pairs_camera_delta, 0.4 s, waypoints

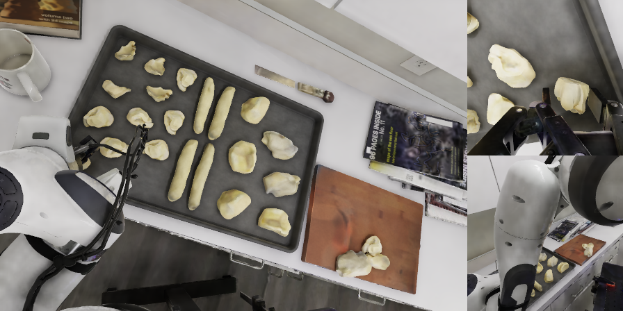R -326 10 635, -23 -10 97, -74 67 -10, 46. Camera 724, 32 -20 -93

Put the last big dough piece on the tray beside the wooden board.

position x=+15 y=+6 z=-40 rotation rx=-0.3 ry=-0.1 rz=+1.1 grip=-1
